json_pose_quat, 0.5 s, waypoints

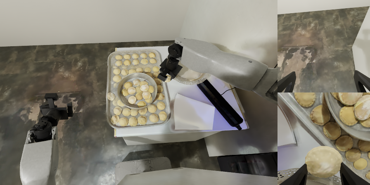R 588 -171 151, -6 2 -100, 68 73 -3, 48. L 477 414 145, 80 7 -60, -2 -99 -13, 89. Base. Head -6 63. Camera 166 52 814, 45 -6 -89, -11 -99 1
{"right": {"position": [0.588, -0.171, 0.151], "rotation": [0.034, -0.367, -0.930, 0.001], "gripper": 0.048}, "left": {"position": [0.477, 0.414, 0.145], "rotation": [0.055, -0.893, 0.037, -0.445], "gripper": 0.089}, "base": [0.000, 0.000, 0.000], "head": [-0.097, 1.106]}

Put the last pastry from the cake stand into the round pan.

{"right": {"position": [0.526, -0.023, 0.124], "rotation": [0.072, -0.380, -0.922, -0.014], "gripper": 0.046}, "left": {"rotation": [0.055, -0.893, 0.037, -0.446]}, "head": [-0.097, 1.107]}
